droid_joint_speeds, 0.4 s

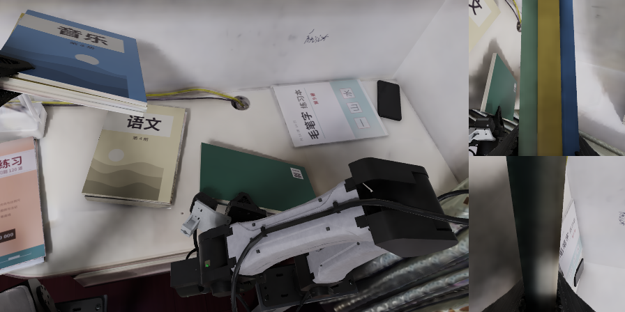R joints 86 82 38 -72 61 38, 155 -132 119, 86 -28 -43, 36 -27 89, 13. L joints 17 73 99 -88 57 -39, 244 179 393, 49 -73 -48, 36 -34 87, 25. Camera -112 12 746, 50 -20 -85, -18 -98 12

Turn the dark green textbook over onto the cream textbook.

[0.00, 0.02, 0.00, 0.01, -0.01, 0.02, 1.00, 0.00, 0.00, -0.01, -0.01, 0.00, 0.01, 1.00]
